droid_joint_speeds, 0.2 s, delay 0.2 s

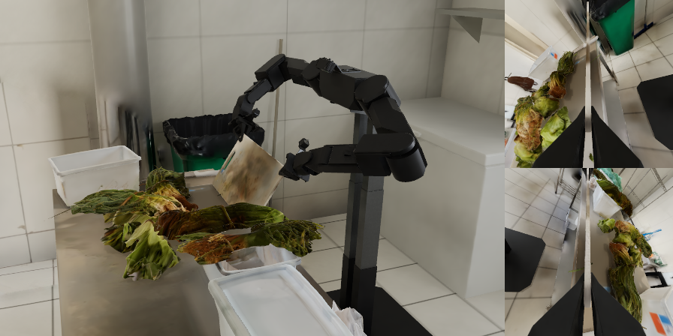R joints -48 85 75 -109 -11 28 -28, 315 -292 194, 30 81 -50, 84 2 55, 7. L joints 52 -67 -82 124 22 -17 -7, 310 123 194, 32 -82 -48, -83 0 -55, 7. Camera 987 1685 833, -32 -88 -34, -94 34 0

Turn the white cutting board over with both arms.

[-0.19, -0.27, -0.05, 0.41, -0.21, 0.73, -0.36, 1.00, 0.13, 0.01, 0.02, -0.33, 0.52, -0.49, 0.45, 1.00]
